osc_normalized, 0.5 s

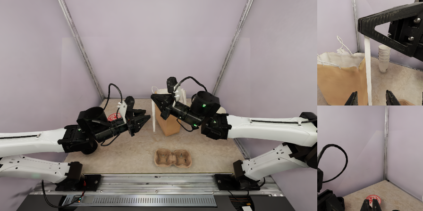R 188 13 420, 52 84 17, 85 -52 -1, 6. L 161 52 345, 55 -83 -2, -83 -55 0, 36. Camera -155 -4 663, 77 0 -64, 0 -100 0

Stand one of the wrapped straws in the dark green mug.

[0.000, 0.001, -0.002, -0.002, 0.000, 0.000, 0.90, 0.000, -0.001, 0.000, -0.003, 0.001, -0.002, 0.24]
